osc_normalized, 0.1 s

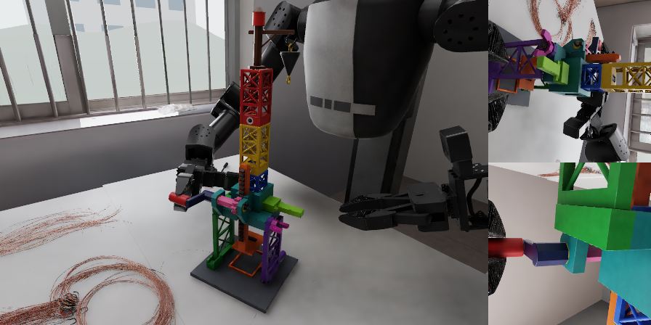R 508 -43 196, 59 78 20, -23 -8 97, 20. L 262 176 178, 52 -80 -31, -84 -54 0, 30. Camera 712 435 479, -57 -73 -38, -79 61 1

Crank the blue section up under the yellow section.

[-0.036, -0.013, 0.057, 0.000, 0.000, 0.000, 0.85, 0.000, 0.000, 0.000, 0.000, 0.000, 0.000, 0.34]
